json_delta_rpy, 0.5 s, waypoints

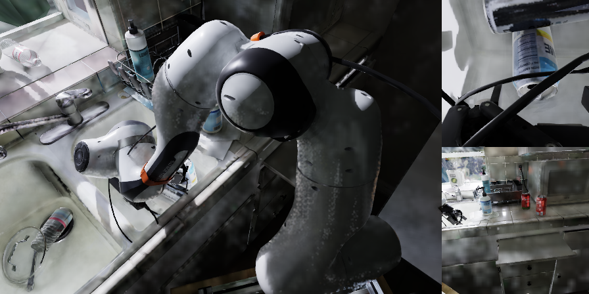R 432 252 -54, 36 -53 -77, 82 57 0, 87. Camera -131 215 709, 62 -13 -77, -22 -98 -1

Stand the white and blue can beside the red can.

{"arm": {"position": {"x": 25.0, "y": -36.0, "z": -50.2}, "rotation": {"roll": -0.2, "pitch": -0.2, "yaw": -0.1}}}
